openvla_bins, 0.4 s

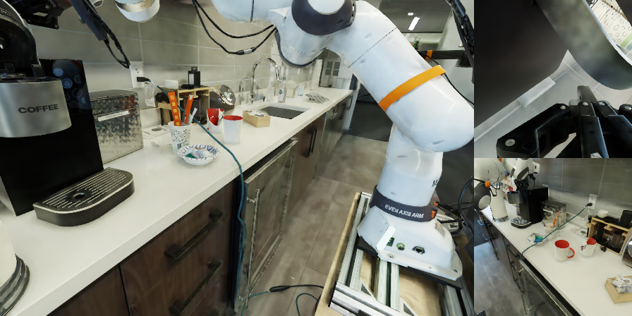R -503 -305 484, -85 50 -13, -8 -37 -92, 1. Camera 351, 5 -92 -40

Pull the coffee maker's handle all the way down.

128 128 127 128 128 129 1
